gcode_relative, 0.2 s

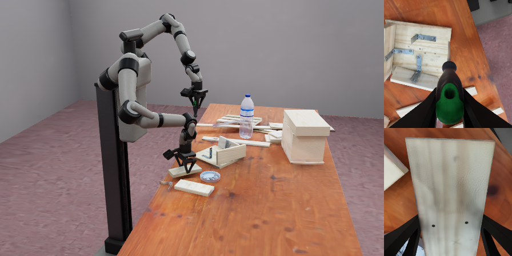R 320 -122 41, -3 -1 -100, -77 64 2, 63. L 294 117 283, 0 0 -100, -95 30 0, 24. Camera 923 -1647 847, -33 88 -34, 94 35 0

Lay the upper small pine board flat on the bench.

T1 G91 G1 X-13.7 Y17.3 Z-2.0 A-0.1 B0.2 C7.7 S49.9
T2 G91 G1 X0.0 Y0.0 Z0.0 A0.0 B0.0 C0.0 S13.3
